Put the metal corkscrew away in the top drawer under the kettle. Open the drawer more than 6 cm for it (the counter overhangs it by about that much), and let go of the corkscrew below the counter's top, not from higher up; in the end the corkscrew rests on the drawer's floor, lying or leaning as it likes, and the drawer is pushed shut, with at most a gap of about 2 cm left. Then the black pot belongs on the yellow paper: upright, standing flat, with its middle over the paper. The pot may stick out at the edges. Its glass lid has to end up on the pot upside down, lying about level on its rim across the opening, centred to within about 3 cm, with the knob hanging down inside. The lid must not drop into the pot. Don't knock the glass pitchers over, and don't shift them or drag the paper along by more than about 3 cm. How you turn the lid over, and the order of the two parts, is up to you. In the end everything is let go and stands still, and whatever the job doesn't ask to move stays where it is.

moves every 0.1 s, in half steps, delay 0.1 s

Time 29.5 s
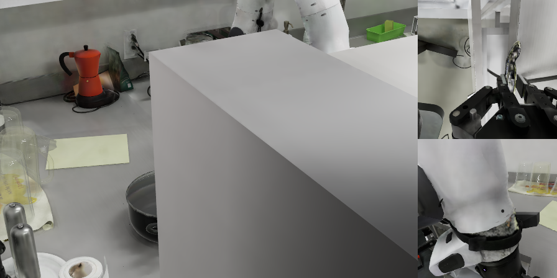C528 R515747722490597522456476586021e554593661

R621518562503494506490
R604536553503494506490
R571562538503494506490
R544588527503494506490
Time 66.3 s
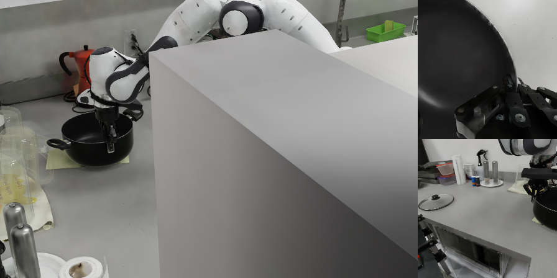C528 R420739668500600500546501411004e525619649

R504506499
R504506499
R504506499
R504504499
R504504499
R504504499
R504504499
R504504499
R504504499499500499532
R504504499499500499532
R504504499500500497530
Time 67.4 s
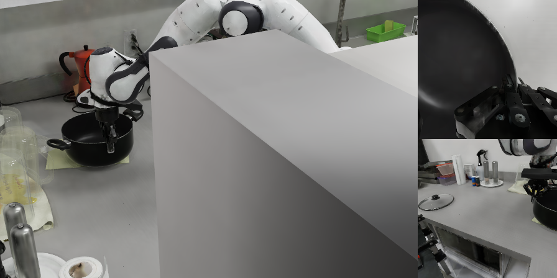C528 R420740667500600500546500411010e525619649

R503502500500500497521
R501498501500500500513
hold
hold
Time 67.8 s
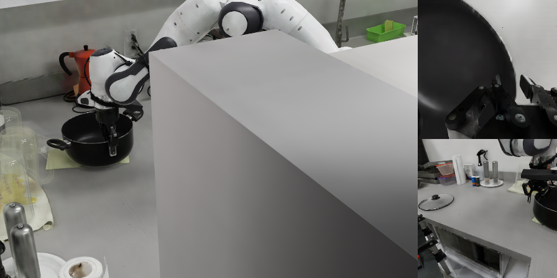C528 R420740667501600500546500411036e525620649

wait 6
R501462499
R501428499
R507384490
R520354481499496499500
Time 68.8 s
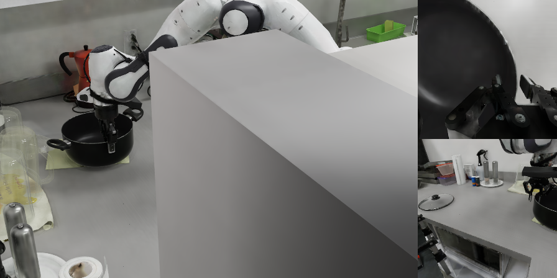C528 R419736668499600500546501411036e526617649

R560384433496490498506
R599426389494482500506
R635474352494476500510
R653500336496474501506
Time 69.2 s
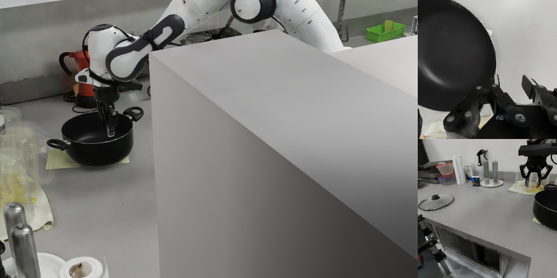C528 R423719659498600499550500413043e533606646

R660506334496472504510
R663502337497472506506
R661496342496474507509
R660494346496474507505
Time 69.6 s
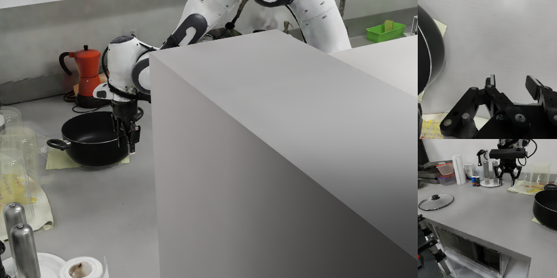C528 R441721632498600495561497421054e543594639

R657492349497474508510
R652492353497472508506
R650494353497472508510
R645494354495472510505
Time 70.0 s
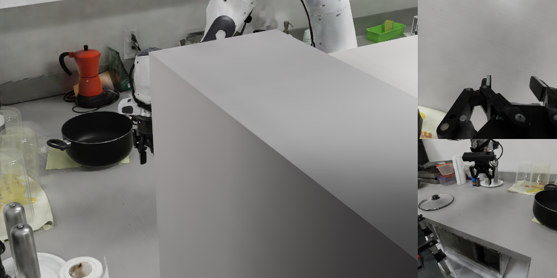C528 R461721607496600491571496430065e554585632

R642494356495472510509
R641494358497474511505
R637494359498474510510
R635496358498474510506
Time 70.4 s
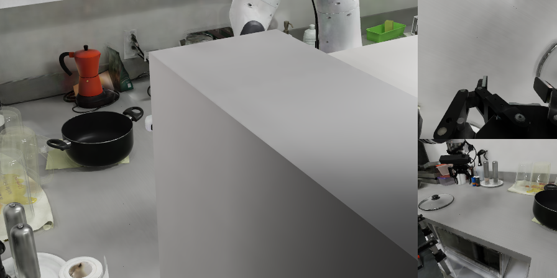C528 R481722582495599487581496441076e563581625

R631498359495476510510
R628502359495478510505
R618520368497484508505
R609538377498490507500
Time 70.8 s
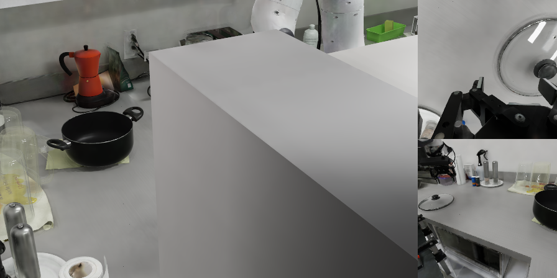C528 R501722558494599484588498453086e569579618

R599562386500494506500
R592584387
R562572423
R530552453
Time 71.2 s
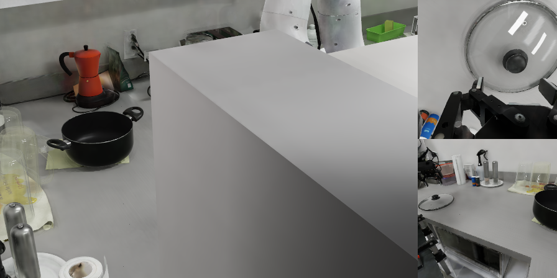C528 R517728540491598484590501456087e567581612

R502528479
R486512491
R489506494
R496504493
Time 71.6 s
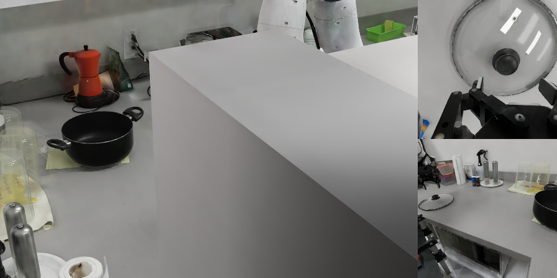C528 R519733537492598484590500456087e563584608

R502506493
R503506494
R502504496
hold
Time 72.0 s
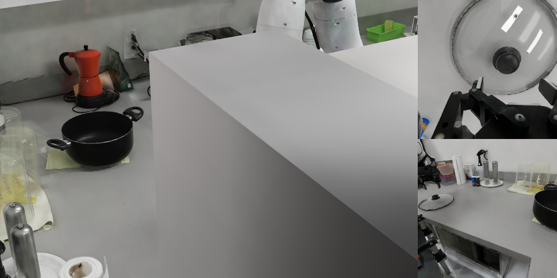C528 R519733536492598484590500456087e562584608

hold
hold
hold
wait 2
R504518507500500500489
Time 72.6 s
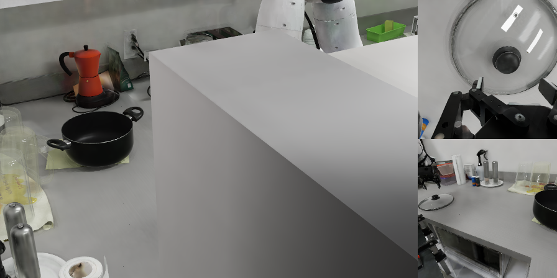C528 R519734536492598483590500456087e562585607

R509536513500500500489
R511552512499500499491
R512564510
R511558506
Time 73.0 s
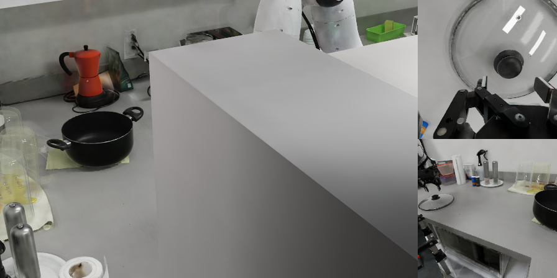C528 R519738537491598483590501456076e560587605

R507548502
R503532497
R497518494
R497508494500502500460
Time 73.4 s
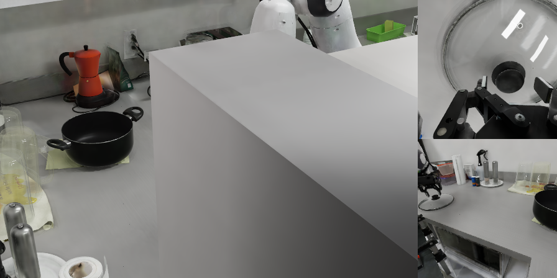C528 R521745538492598483590499456076e556590600

R496502496500502500460
R497500497500500500460
R499498499500500500460
R500500500500500500460
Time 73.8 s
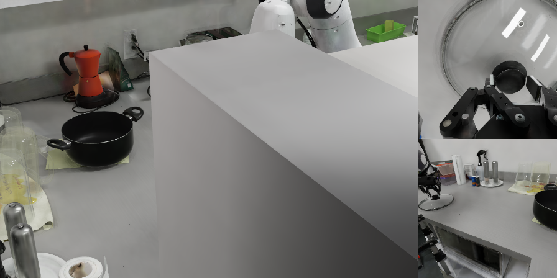C528 R520746538492598483590499456051e556591600

R500500500500500500460
R500500500500500500460
R500500500500500500460
hold
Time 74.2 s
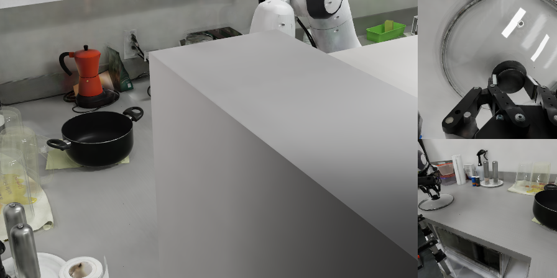C528 R520746538492598483590499456047e556591600

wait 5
R500486500
R500472500
R500416500
R499360501
R488314511
R482290528504500507490
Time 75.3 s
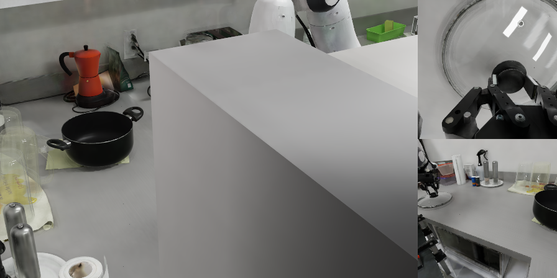C528 R521738534496598481589495455047e558588605

R468328577507506510490
R455374616510512510490
R432430650510518510490
R413464668508524506490
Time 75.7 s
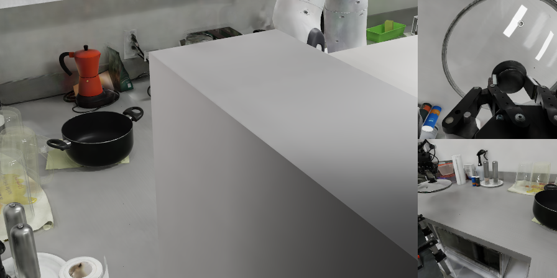C528 R514715539493598481587497450047e577578615

R400482672506528503490
R394488667501530501490
R394486659500530500490
R397484651500528500490
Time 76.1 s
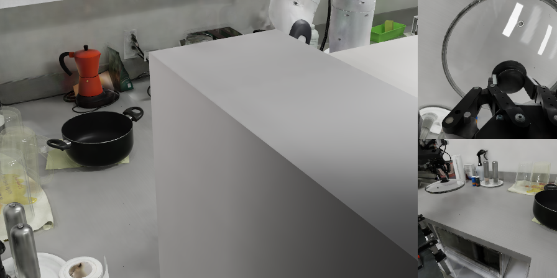C528 R498714564489598486578500437047e581576619

R397484642500528500490
R393484638499528501490
R386486636500526500490
R385488637499526499490
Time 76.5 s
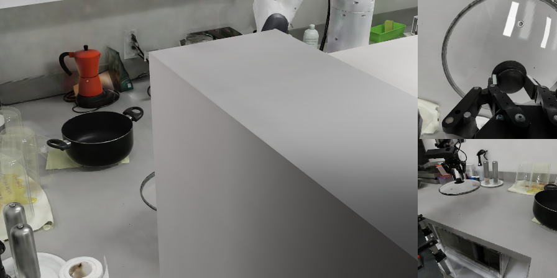C528 R483713588486598488566500425047e577577624

R380488639499526499490
R380490639499528499490
R379490637499528499490
R378490636499530499490
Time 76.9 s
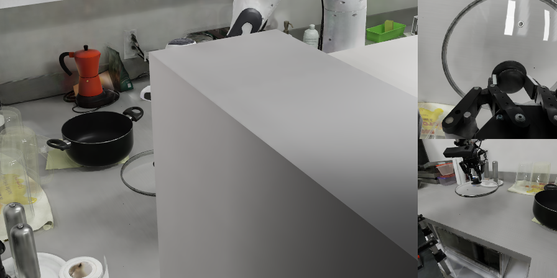C528 R467713610484598490554501416047e568579629

R376488634499530499490
R376488634499530499490
R375488636499530499490
R373488637499530499490
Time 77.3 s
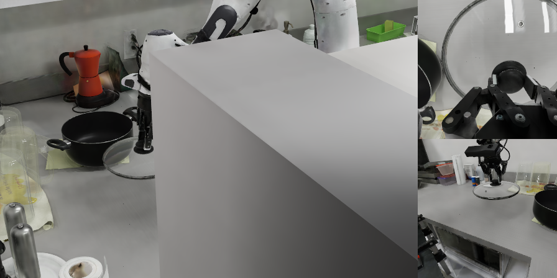C528 R450713633483598493539501408047e558584636

R372486636497530500490e421556535
R371486637497532500490e420562534
R369486635497532500490
R367484630497532500490
